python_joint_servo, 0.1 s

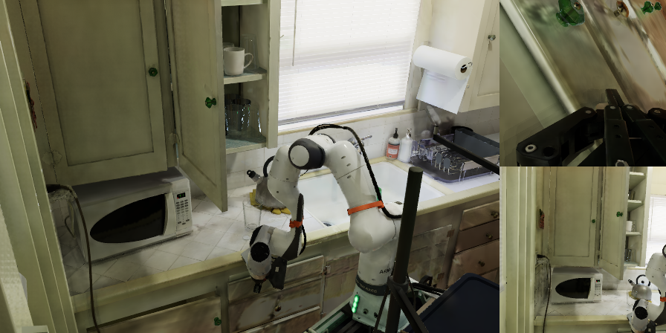R joints 0 42 18 -132 -108 141 80, 451 102 -128, 38 -36 -85, -49 70 -51, 0. Camera -649 1148 1142, 67 -60 -43, -67 -74 0
arm.servo_j([0.002, 0.727, 0.308, -2.300, -1.884, 2.467, 1.390])
arm.gripper.move(0.000)

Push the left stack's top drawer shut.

arm.servo_j([0.011, 0.678, 0.321, -2.347, -1.866, 2.455, 1.393])
